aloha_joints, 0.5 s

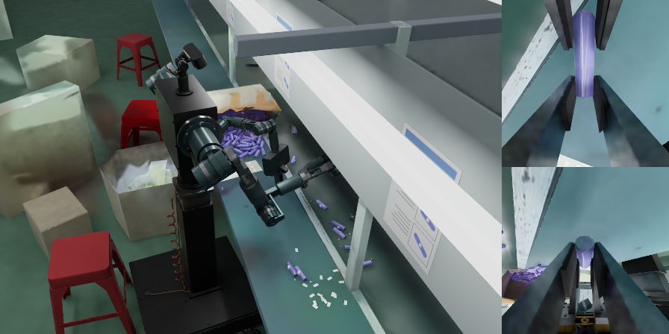R joints -65 100 91 -79 29 121 73, 420 -97 79, -34 53 -78, -84 -55 0, 17. L joints -121 -109 161 -83 -21 100 -21, 391 -53 74, 10 -15 -98, -84 -54 0, 17. Camera -340 -1516 1269, 31 77 -56, 93 -37 0
[-2.110, -1.905, 2.804, -1.450, -0.361, 1.743, -0.359, 0.22, -1.131, 1.742, 1.592, -1.379, 0.500, 2.113, 1.269, 0.22]

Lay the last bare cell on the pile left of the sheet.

[-2.084, -1.901, 2.783, -1.474, -0.316, 1.768, -0.406, 0.00, -1.101, 1.678, 1.594, -1.418, 0.587, 2.171, 1.316, 0.40]
